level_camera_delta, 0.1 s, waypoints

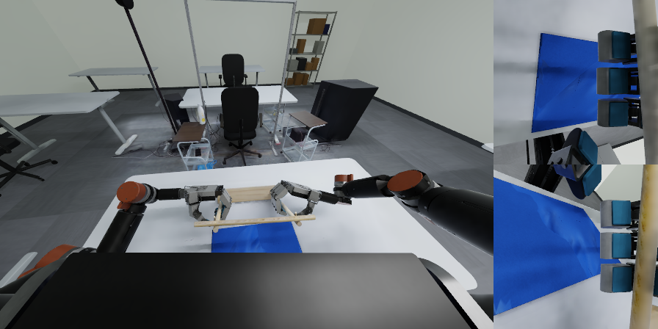R 164 556 262, -36 69 -63, 82 -8 -56, 12, tips -98 -72 131, -87 -92 122, -61 -107 118, -36 -124 115. L -125 551 232, 13 76 -63, 81 29 51, 12, tips -99 73 130, -86 94 121, -59 106 116, -32 120 108. Base. Head 0 43. Camera 707, 0 70 72, 100 0 0

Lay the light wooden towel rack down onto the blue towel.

R504506498503498498501t500499499i500500500m501501499r501501499 L500506497503500501500t500501499i500500500m500499499r501499498 E500499
